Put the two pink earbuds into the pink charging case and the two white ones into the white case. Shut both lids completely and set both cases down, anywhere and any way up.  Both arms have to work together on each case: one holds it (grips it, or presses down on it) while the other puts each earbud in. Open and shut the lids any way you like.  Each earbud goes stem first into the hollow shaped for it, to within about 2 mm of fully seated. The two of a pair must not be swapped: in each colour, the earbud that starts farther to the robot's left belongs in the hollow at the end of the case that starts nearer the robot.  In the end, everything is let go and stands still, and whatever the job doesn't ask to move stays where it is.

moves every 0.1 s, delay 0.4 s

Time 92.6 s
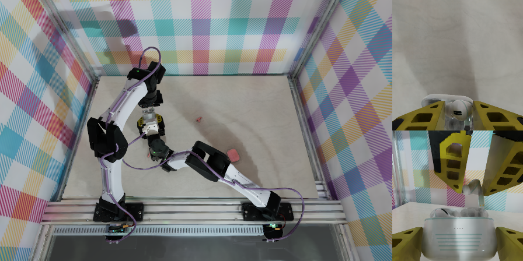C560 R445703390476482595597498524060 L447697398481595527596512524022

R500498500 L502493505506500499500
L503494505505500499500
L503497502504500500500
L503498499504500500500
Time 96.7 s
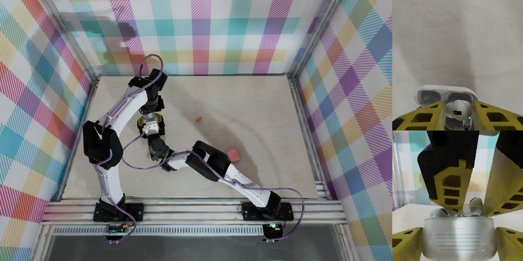C560 R445702390476482595597499524060 L448699394482593532596510525022

R500503500 L502508494496501499500
R500503500 L502508494496501499500
R500503500 L502508494496501499500
R501503500 L502507495497501499500
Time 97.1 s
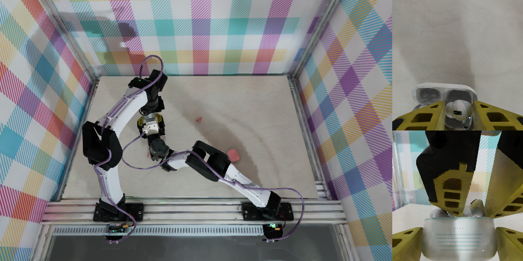C560 R445702390476482595597499524060 L448699394482593532596510525022

L502506495497501499500
L502505495497501499500
L501503496
L501503496
L500502497
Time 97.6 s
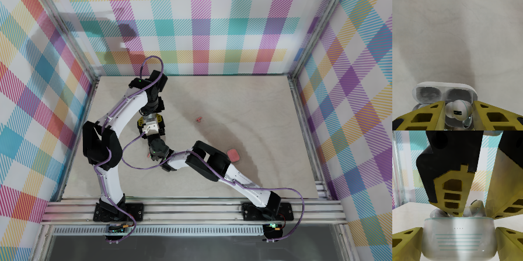C560 R445703390476483596597498524060 L449701394482593532596510525022

L500502498
L500502498
L500502498
L500502498
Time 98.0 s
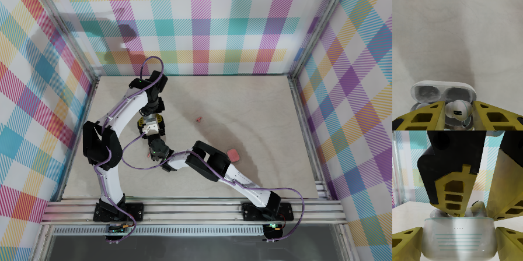C560 R445703390476483596597498524060 L449701393483593531596509525022

L500502498
L500502498
L500502498
L500502498
L500502498
L500502498
L500502498
L500502498
L500501498
L500501498499500501514
L499501498499500501506
L498501498
R501499502 L497501500
R500498502 L497501500
R500498502 L497501500
R500498501 L497501500
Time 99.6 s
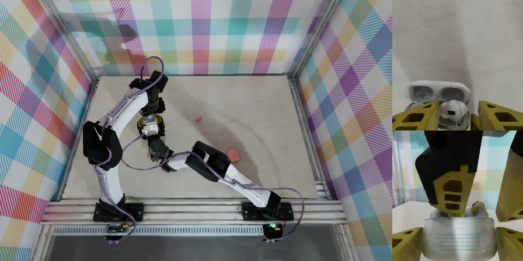C560 R445703389477483596597498523060 L450701393484594530597509524029

R500498501 L497501500
L498501500
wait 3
L499499499
L499497499
L499487497
L500478496
R501499501 L500473496
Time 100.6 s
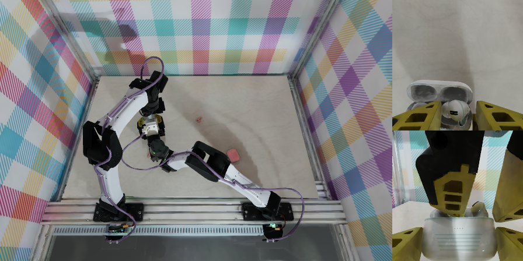C560 R445703389476483596597498524060 L449701393483594531597509524029

R502503502 L500471498
R501507503498502496490 L501474502
R501509503497503495490 L501476506503500499500
R499510502497502495490 L503481510505500498500
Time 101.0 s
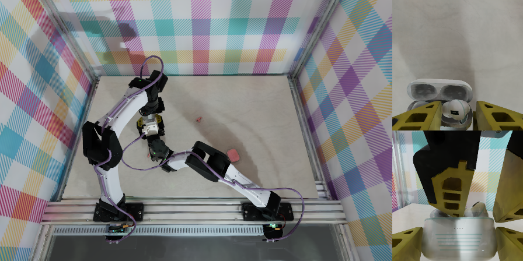C560 R445701389475480595597501526060 L449698391482594529596511524029

R496510498497501495490 L504486513506499498500
R495509496498500495490 L505489515506499498500
R496508497498500496490 L506489517507500497500
R497505497499500497490 L506489518508500497500
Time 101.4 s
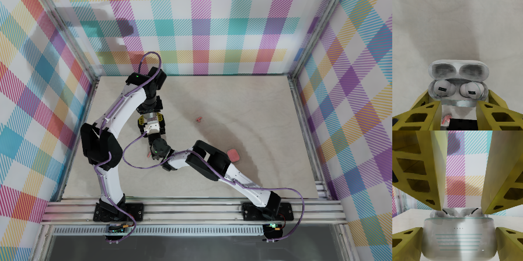C560 R447700391477479595597502524060 L448693388481595525596513523029

R497504497 L506489518508500497500
R497502497 L507490517508500497500
R497501497 L505493513506500498500
R498501497 L504497510505500498500
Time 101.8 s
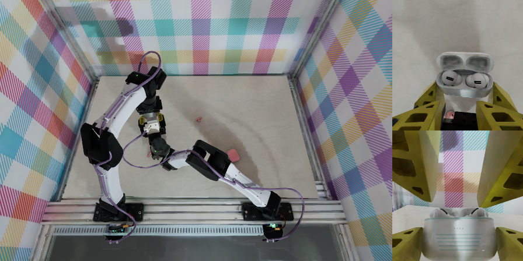C560 R446702391477482596597499523060 L447693388481595524596514523029

R499501498 L502498508503500499500
L502499505
L501500503
hold
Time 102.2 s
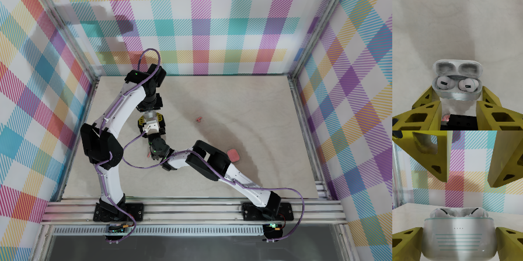C560 R445702391476482595597498524060 L449691390482594528597511524029

hold
hold
hold
hold
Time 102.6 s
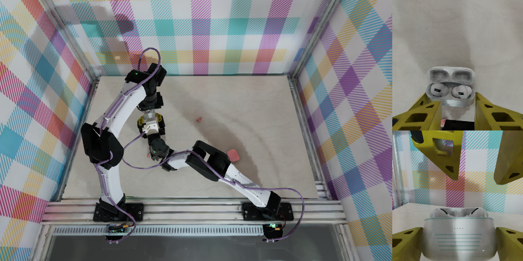C560 R445702390476482595597498524060 L449691392483594529597510524029

R502503501498500500490 L497498500500499500500
R503505501497499499490 L494496500
R506511502493498498490 L489492501500497500505
R509517503488498497490 L484489502500495500505
R514523505481498495490 L480487502499494501505
R516523506477498496490 L478489499498494501500
R518525507473499496490 L477492496496494502500
R521530509471500496490 L476493494495494502500
